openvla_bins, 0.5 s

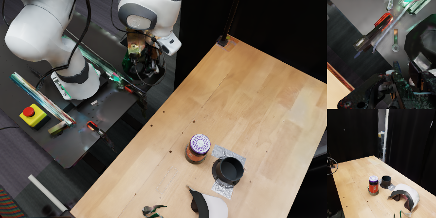R -67 -167 872, -24 46 85, -14 -89 44, 21. Camera 795, 0 -45 -89

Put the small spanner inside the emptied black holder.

128 128 129 128 128 129 63
